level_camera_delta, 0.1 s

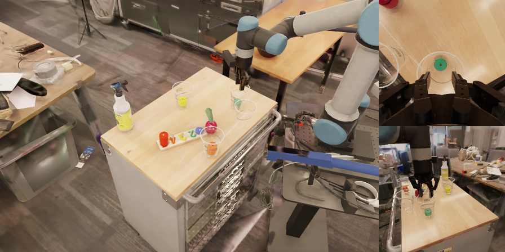R 226 835 1094, 1 100 0, -25 0 97, 39. Camera 964, 0 71 70, 100 0 0

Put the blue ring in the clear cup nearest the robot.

R500474500500500500502
